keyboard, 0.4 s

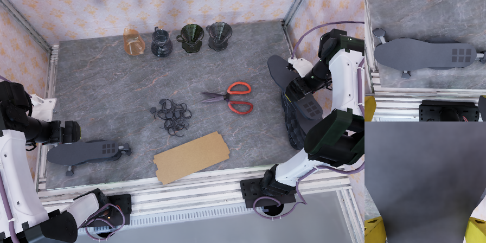R 405 705 348, 1 100 -1, 90 -1 44, 65. L -384 633 177, -6 99 16, 99 4 10, 92. Camera 878, -2 94 33, 100 2 0

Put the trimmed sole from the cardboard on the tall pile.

R> d39 f3 s10 i1 e10 x41
